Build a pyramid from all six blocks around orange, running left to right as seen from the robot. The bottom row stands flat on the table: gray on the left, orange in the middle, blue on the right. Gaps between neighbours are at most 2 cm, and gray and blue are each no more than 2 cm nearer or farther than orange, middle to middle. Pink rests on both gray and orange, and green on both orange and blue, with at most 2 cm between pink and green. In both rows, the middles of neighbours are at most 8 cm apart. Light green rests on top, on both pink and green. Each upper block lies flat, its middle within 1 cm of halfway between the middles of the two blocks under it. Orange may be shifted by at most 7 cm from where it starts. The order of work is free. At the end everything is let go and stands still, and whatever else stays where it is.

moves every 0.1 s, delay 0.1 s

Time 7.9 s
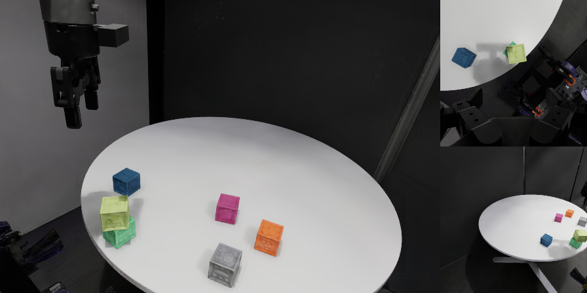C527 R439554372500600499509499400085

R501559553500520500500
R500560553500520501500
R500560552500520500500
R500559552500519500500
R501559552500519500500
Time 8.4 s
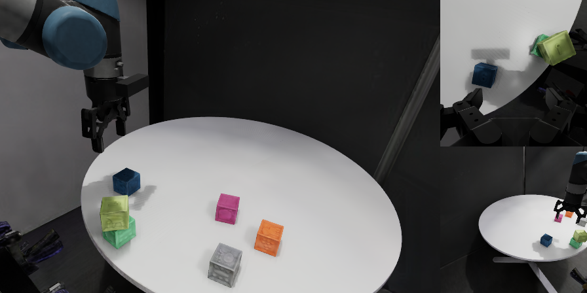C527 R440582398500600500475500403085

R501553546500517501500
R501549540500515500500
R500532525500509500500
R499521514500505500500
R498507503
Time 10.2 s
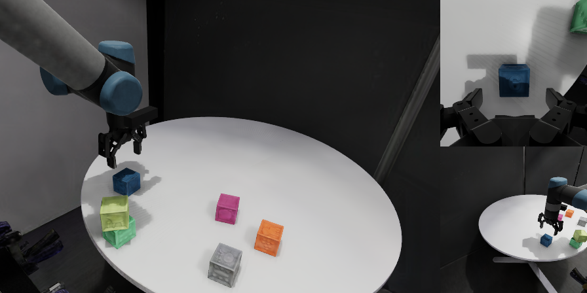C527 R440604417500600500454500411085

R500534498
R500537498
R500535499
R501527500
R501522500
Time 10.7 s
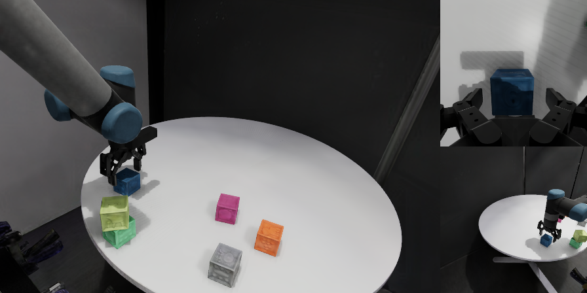C527 R440618416500600500454500411085

R501512500500500500460
R501507500500500500460
R501502500500500500460
R501500500500500500460
R501498500500500500460
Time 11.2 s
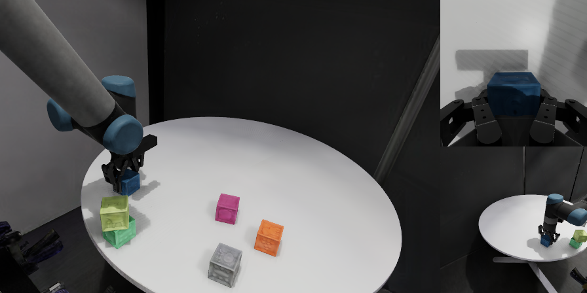C527 R440624416500600500454500411050

R501497500500500500460
R501498500500500500460
R501498500500500500460
R502498501
R502498501
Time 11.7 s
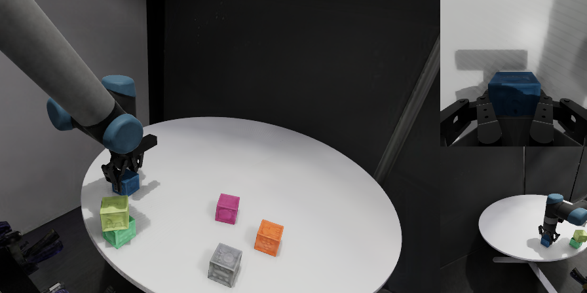C527 R440623416499600499454499411045

R502498501
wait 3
R501496500
R501493500
R510477496
R518464492500501500490
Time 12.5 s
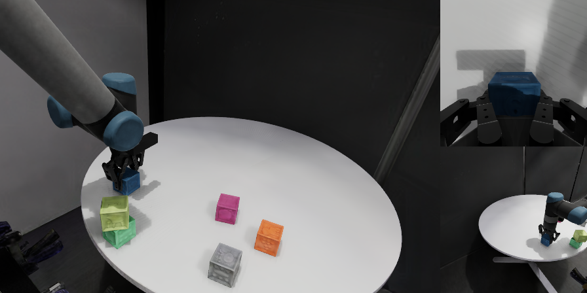C527 R440622416500600500454499411045

R537452483
R549451477501502500490
R562462472501502499490
R564475471500503499490
R566491470
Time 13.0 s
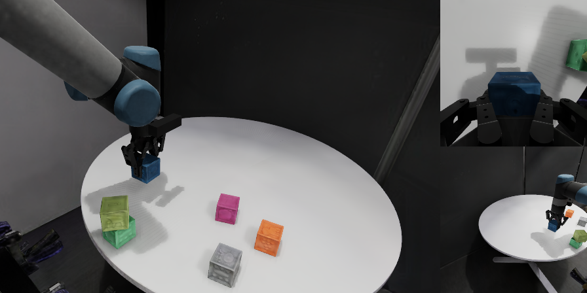C527 R459603407500600500452500412045

R565496470500502500490
R565501469500502500490
R564501470500503501490
R565502469
R565502469500502501490
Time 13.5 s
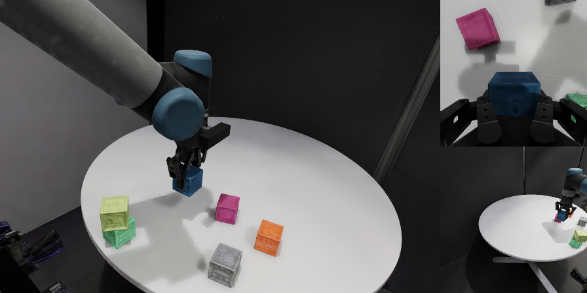C527 R489601394500600500449500414045

R565502469500502500490
R564502470
R564503470500502500490
R564503470500502500490
R565503469500503500490
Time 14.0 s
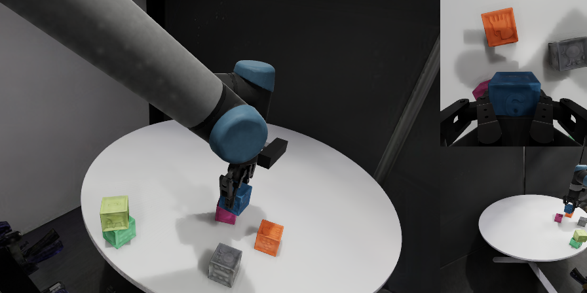C527 R515601382500600500447500415045

R565503469
R562503470499502501490
R559503472499502501490
R546508478
R534514484
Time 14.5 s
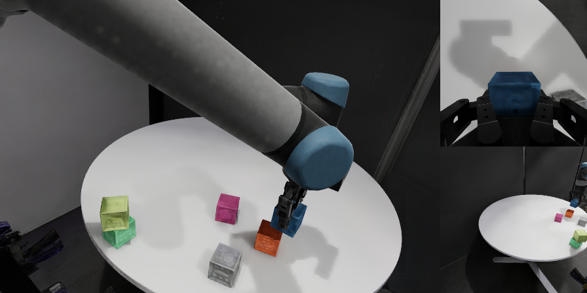C527 R546601368500600500443500418045

R515518492
R507517496
R500512499
R500507500
R499504500
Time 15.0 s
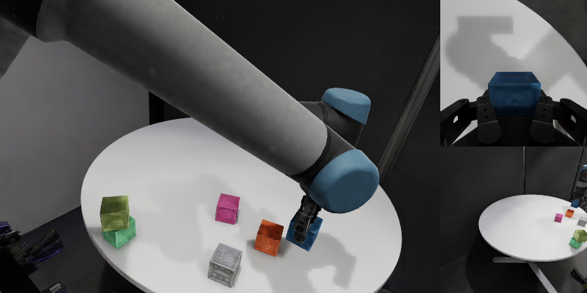C527 R553606365500600500443500418045

R500504500
R499504500
R499504500
R499503500
hold
hold
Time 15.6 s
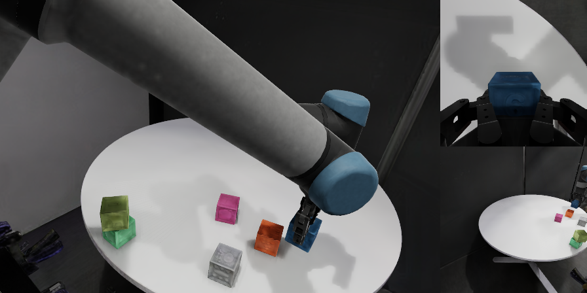C527 R553606365500600500443500418045

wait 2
R500506500
R499512501
R499523501
R498529502
R499531501
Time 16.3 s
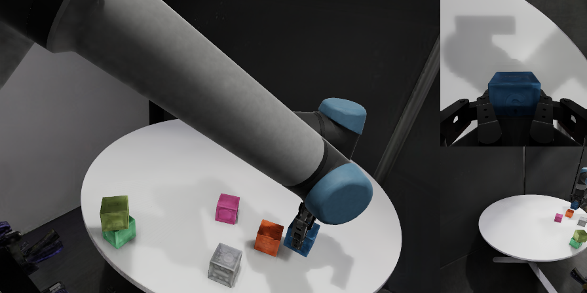C527 R553610365500600500443500418045

R499529501
R499524501
R499519501
R499511500
R499506500
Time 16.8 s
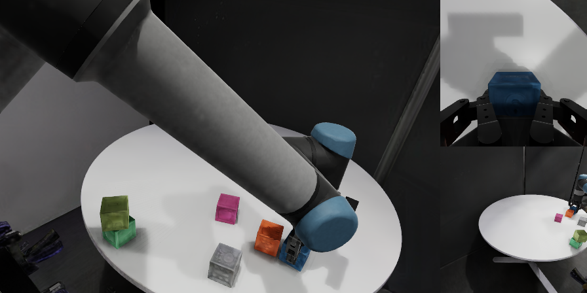C527 R552622365500600500443500418045

R499502500
hold
hold
hold
R499500500500501500540
R499500500500501500540
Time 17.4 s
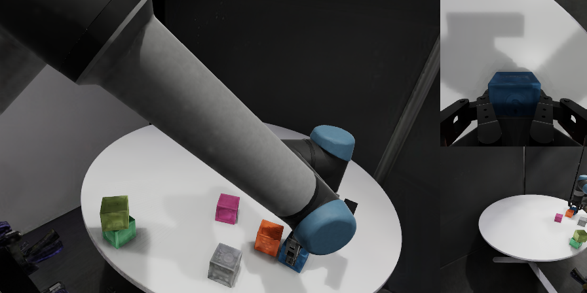C527 R552623365500600500443500418045

R500499500500500500540
R501497501500500500532
R500494501500500500521
R500492500500500500509
R500477500
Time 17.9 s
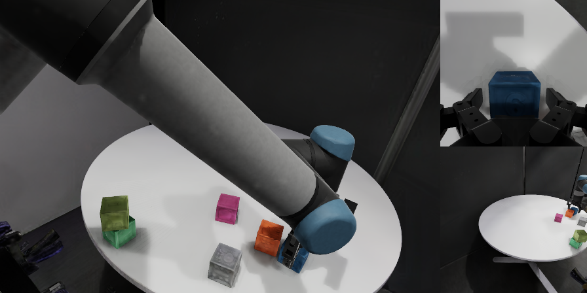C527 R552623365499600500443499418085

R501464500
R500453500
R498452500
R485463496501498499500
R474475492501496499500
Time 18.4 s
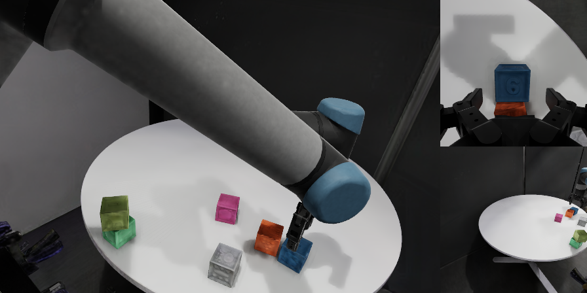C527 R551608365499600500443499418085

R455488486500492499500
R445492483500490499500
R437495481500489499500
R437496481501489499500
R445496483500491499500
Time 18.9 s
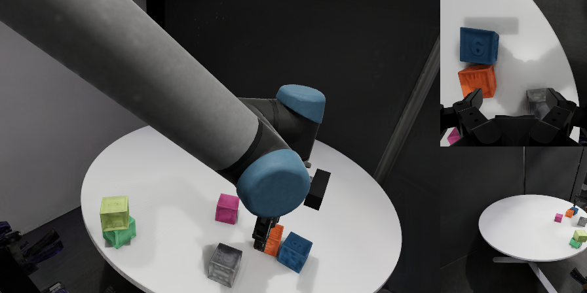C527 R528605358499600500455500411085

R452496485500492500500
R471496490500495500500
R483497494
R496498497
R499498499
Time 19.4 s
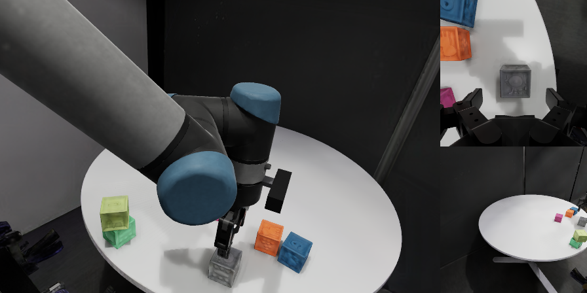C527 R512604353499600500464499407085

R501498499
R501498500
R501498500
R501498500
R501498500
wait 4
R500507499
R500514499
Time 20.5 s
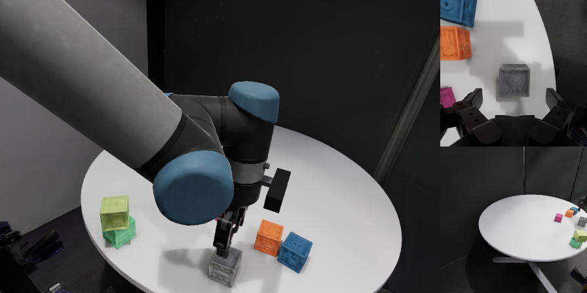C527 R512604353500600500464500407085

R500527499
R500534499
R499538499
R498536499
R498530500
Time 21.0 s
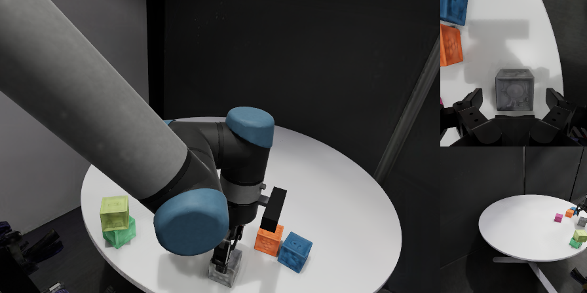C527 R513615353500600500463500407085

R498524500
R498515500500499500460
R498510499500499500460
R498505500500499500460
R498503500500500501460
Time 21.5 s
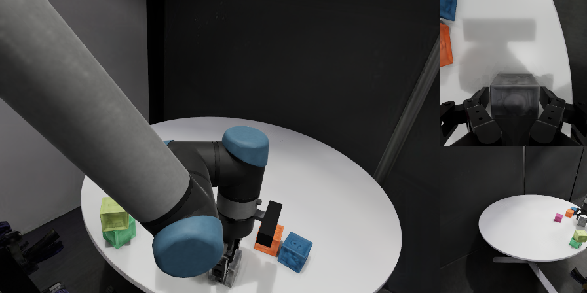C527 R513622353501600500464500407061

R498501500500500501460
R498501500500500501460
R498501500500500501460
R498502500500500501460
R498502500
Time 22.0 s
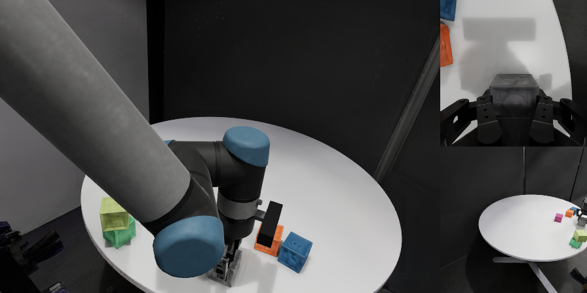C527 R513622353500600500464500407046

R498502500
R498502500
R498502500
R499502500
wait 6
R499497500
R499492500
R501474504
R504458509
R514444528
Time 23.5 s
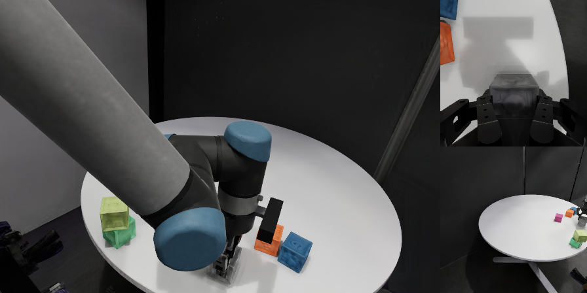C527 R512618353499600500464500407045

R522443544
R530457560500501499490
R532472565
R526499556
R521513543
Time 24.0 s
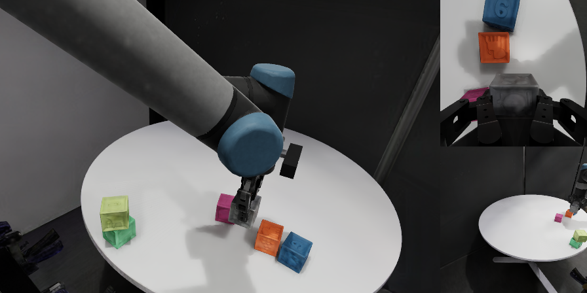C527 R522599374499600500463500407045

R510522522
R506518511
R501510503
R501504502
hold
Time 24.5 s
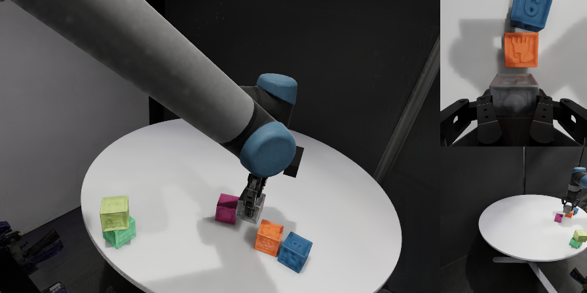C527 R526606382499600500463500407045

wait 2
R500506501
R501512501
R501522501
R501528502
R500531501
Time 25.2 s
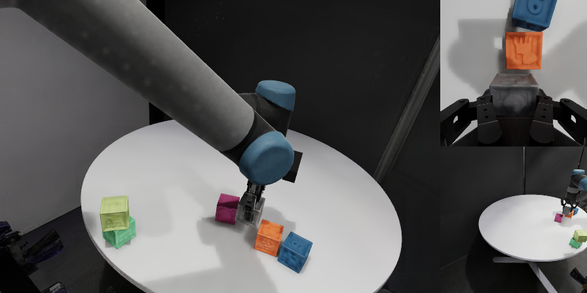C527 R527609383500600500463500407045

R499530501
R499523500
R499519500
R499511499
R499507499
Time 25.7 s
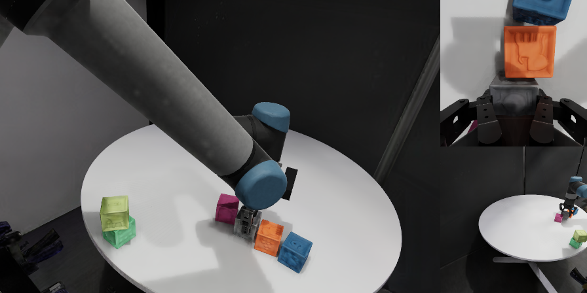C527 R527621383500600500463500407045

R499502499
hold
hold
hold
R500500500500501500540
R500500500500501500540
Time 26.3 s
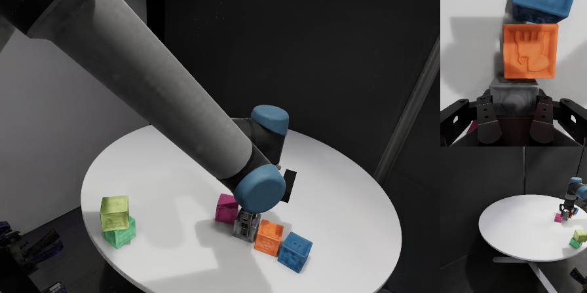C527 R527622383500600500463500407045

R500499500500501500540
R500499500500500500531
R500494500500500500520
R500490500500500500509
R500472501
